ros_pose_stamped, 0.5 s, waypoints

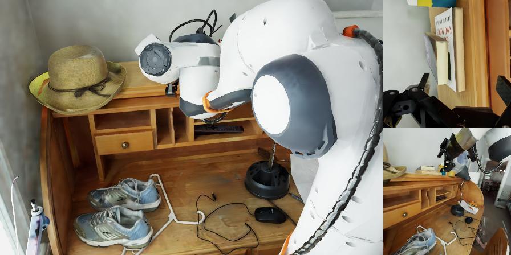R 683 81 488, 84 -28 -46, -44 16 -89, 89. Camera -271 269 908, 82 -20 -54, -24 -97 0
pose: {position: {x: 0.6828, y: 0.0812, z: 0.4880}, orientation: {x: -0.496, y: 0.697, z: -0.420, w: 0.303}}
gripper: {position: 0.0890}

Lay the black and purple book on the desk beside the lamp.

pose: {position: {x: 0.7395, y: 0.0632, z: 0.5060}, orientation: {x: -0.509, y: 0.689, z: -0.415, w: 0.306}}
